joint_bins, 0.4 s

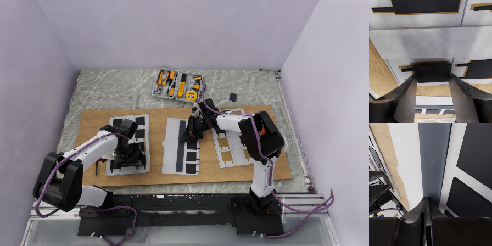R joints 28 114 63 -10 -40 41, 292 -7 32, 3 74 -67, -2 -67 -74, 0. L joints -22 79 42 -53 3 -118, 192 185 37, -1 -5 -100, 99 10 -1, 43. Camera -164 10 964, 50 -2 -86, -1 -100 2

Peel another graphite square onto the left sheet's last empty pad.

128 127 128 128 128 128 0 123 127 128 126 126 123 95
